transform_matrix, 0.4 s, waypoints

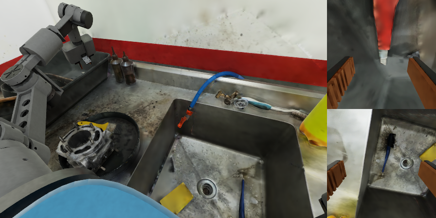R 311 -178 433, 0 0 -100, -44 90 0, 68. L 456 842 400, 14 40 -90, -99 14 -10, 47. Base. Head 36 46. Camera 94 36 788, 56 45 -70, 58 -81 -6
right matrix: -0.900 -0.435 0.002 0.311 -0.435 0.900 -0.003 -0.178 0.000 -0.004 -1.000 0.433; gripper: 0.068
left matrix: -0.083 -0.986 0.145 0.456 -0.904 0.135 0.405 0.842 -0.419 -0.098 -0.903 0.400; gripper: 0.047
base: 0.000 0.000 0.000
head: 0.620 0.800

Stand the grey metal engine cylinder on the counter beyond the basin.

right matrix: -0.901 -0.435 0.004 0.311 -0.435 0.901 -0.003 -0.178 -0.002 -0.004 -1.000 0.433
left matrix: 0.030 -0.984 0.178 0.389 -0.955 0.025 0.297 0.756 -0.297 -0.179 -0.938 0.493; gripper: 0.046
base: 0.000 0.000 -0.001
head: 0.618 0.800
